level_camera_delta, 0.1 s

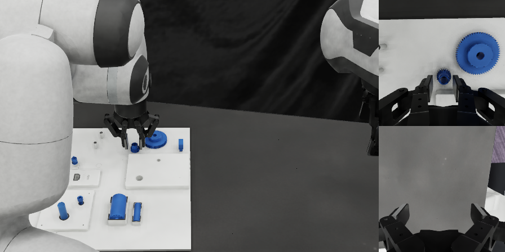R 314 593 647, 2 100 2, -11 2 -99, 85. L -140 868 915, -2 100 0, 100 2 0, 29. Camera 908, 0 67 75, 100 0 0

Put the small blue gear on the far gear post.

L501501503500500499499
